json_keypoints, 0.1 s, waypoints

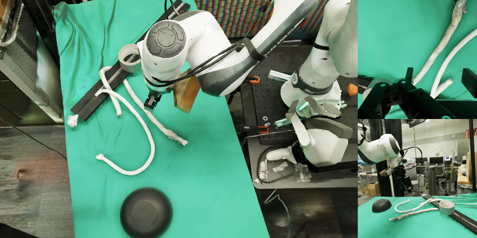R 523 122 186, 11 -23 -97, 38 91 -18, 66. Camera 449 525 890, 1 -42 -91, -100 -3 0
{"arm": {"points": [509.6, 149.5, 302.5, 506.5, 82.6, 194.0, 538.9, 160.6, 178.9]}}

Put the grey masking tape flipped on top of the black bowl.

{"arm": {"points": [509.6, 114.6, 251.6, 532.7, 14.7, 173.4, 537.5, 96.5, 127.0]}}
